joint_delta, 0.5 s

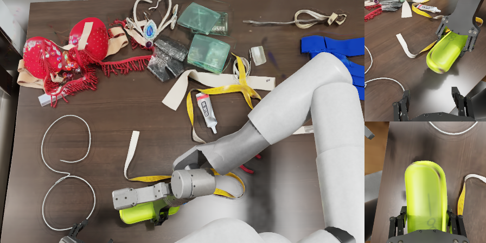R joints 79 29 -116 -118 92 39 -28, 255 31 75, 12 39 -91, 96 -29 0, 63. L joints 53 57 -14 -122 -27 3 -39, 255 180 111, 37 -76 -54, -90 -44 0, 72. Camera 112 19 1125, 28 -15 -95, -48 -88 0

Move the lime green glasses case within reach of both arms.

R460474468553448463519485 L328532667582525466451500
